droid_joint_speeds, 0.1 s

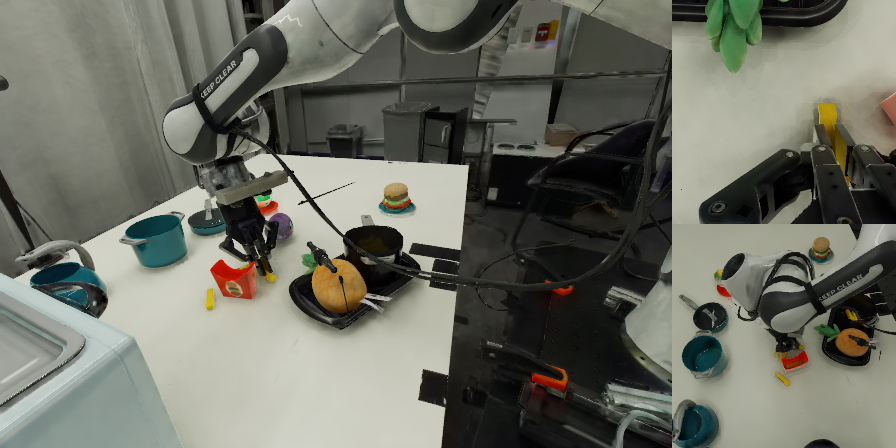R joints 8 64 0 -61 8 101 15, 640 122 18, -43 8 -90, 19 98 0, 11. Camera 183 480 407, 53 -71 -47, -82 -57 -6

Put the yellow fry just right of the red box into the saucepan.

[-0.01, -0.30, -0.03, -0.19, -0.01, -0.04, -0.02, 1.00]
